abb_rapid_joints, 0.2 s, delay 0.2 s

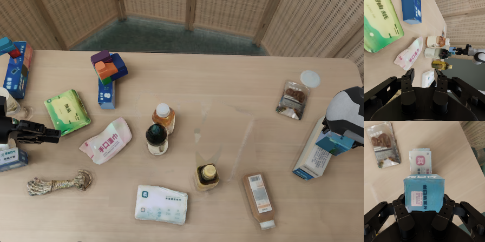R joints -15 -3 -12 -147 -3 144 -36, 396 -453 153, -1 -2 -100, -54 -84 2, 69. L joints 28 20 16 -132 -47 93 26, 355 370 136, 6 -89 -45, 4 -45 89, 45. Camera 112 12 895, 38 -1 -92, 5 -100 3
T_ROB_R: MoveAbsJ [-14.5,-3.3,-12.3,-147.4,-3.4,144.3,-36.5], vmax, fine, tool0;
T_ROB_R: g_MoveTo 68.6;
T_ROB_L: MoveAbsJ [28.4,19.9,16.4,-132.1,-46.7,93.4,26.4], vmax, fine, tool0;
T_ROB_L: g_MoveTo 45.2;

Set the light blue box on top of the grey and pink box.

T_ROB_R: MoveAbsJ [-14.2,-1.9,-12.2,-148.0,-0.7,146.1,-39.6], vmax, fine, tool0;
T_ROB_R: g_MoveTo 28.5;
